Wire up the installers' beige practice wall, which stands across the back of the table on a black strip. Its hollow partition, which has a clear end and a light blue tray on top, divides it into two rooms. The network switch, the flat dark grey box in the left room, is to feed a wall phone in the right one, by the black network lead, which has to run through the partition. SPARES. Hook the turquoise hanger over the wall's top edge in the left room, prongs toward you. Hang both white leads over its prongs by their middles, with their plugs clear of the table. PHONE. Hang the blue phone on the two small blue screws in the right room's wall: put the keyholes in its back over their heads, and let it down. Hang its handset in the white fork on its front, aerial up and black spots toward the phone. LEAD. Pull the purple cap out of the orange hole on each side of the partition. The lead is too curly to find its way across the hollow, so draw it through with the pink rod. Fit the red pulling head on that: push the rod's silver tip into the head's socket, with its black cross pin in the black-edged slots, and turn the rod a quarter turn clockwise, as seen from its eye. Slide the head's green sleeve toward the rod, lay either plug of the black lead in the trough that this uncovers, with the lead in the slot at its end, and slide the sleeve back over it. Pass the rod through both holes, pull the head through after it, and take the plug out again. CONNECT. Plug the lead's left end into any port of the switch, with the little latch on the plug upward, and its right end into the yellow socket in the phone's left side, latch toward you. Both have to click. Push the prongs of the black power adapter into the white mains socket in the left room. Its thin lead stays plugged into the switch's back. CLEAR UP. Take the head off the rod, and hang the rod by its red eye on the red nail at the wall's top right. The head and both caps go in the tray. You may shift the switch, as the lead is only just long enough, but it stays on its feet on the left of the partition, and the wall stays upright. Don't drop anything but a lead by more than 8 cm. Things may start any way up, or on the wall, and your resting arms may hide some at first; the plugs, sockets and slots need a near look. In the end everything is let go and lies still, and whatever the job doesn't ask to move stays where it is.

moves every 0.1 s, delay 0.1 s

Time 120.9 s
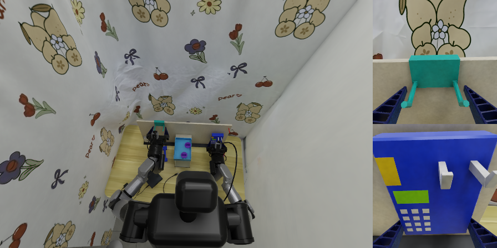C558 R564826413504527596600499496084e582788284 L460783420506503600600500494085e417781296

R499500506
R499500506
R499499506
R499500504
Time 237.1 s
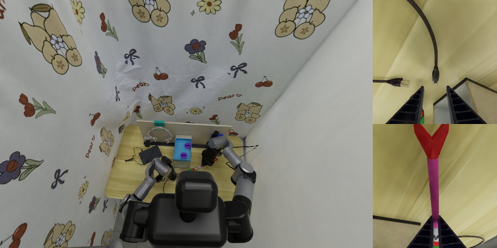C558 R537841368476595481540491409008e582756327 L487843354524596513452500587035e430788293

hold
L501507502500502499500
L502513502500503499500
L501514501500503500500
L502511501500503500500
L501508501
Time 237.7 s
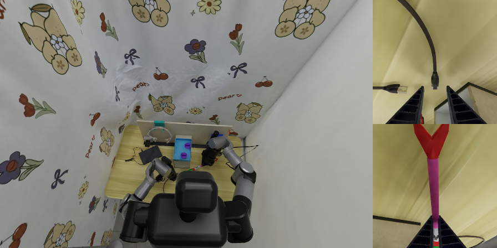C558 R537841368476595481540491409008e582756327 L488848355525596512455501589035e430788293

L502506501
L503505500
L503505501501501500500
L502505501e497498502
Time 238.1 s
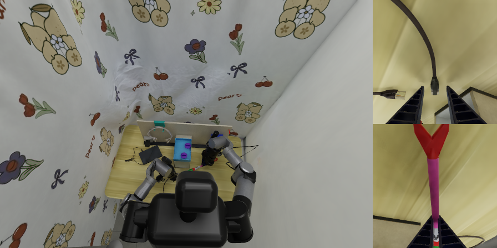C558 R537841368476595481540491409008e582756327 L489850356525596512456501590035e431788293

L502506500e497498503
L500504500
hold
hold
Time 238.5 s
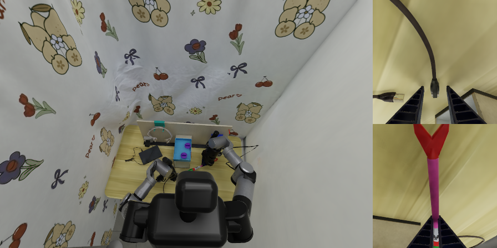C558 R537841368476595481540491409008e582756327 L490851356526596512456500590035e430788294

L499501499499500500465
L499501499499500500465
L499501499500500500479
L499501499500500500488
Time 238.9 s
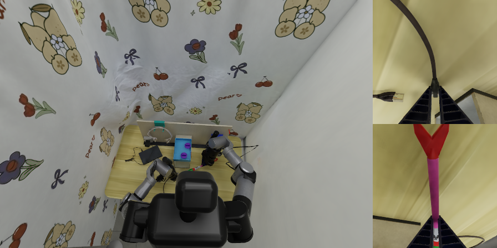C558 R537841368476595481540491409008e582756327 L490851356526596512456500590013e430788294

L499501499500500500488
L499501499499500500488
hold
hold
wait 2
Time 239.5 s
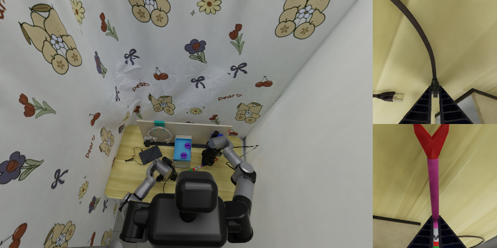C558 R537841368476595481540491409008e582756327 L490851356526596512456501590013e430788294

L499487497500501500490
L498473495501501499490
L499471492504501493490
L498478484506502490490
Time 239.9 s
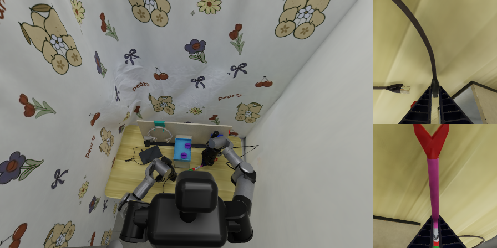C558 R537841368476595481540491409008e582756327 L489845354528595512458501591013e428787292

R492502498501500500493 L496491486504501493490
R484504495502499500493 L499498492503500495490
R481507493 L500504498502500497490
R480507492502499500493 L499507500
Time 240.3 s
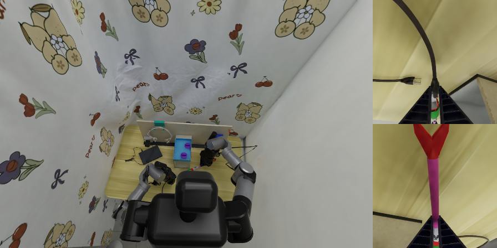C558 R533842367476596482540493409008e582756326 L488843349537592516459501591013e423787284

R482506493 L500504502
R484505493502499500493
R488505495 L501499501
R489504495 L501498502
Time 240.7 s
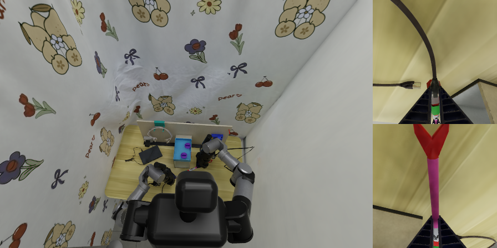C558 R527844366477596485541496409008e581758326 L487845349537592516459501591013e422787283

R488503495 L503497503
R487502495500500501493 L503497503
R487502495 L505496503
R486501494 L505496503
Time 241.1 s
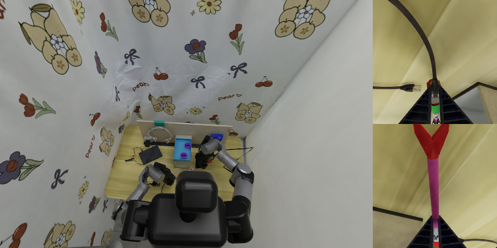C558 R526845365478597487541496409008e580759326 L486845348536592515459501591013e422787283

R487500494 L506495503
R486501494 L507495504
R485503494 L507495504
R486502494500499503493 L507494504
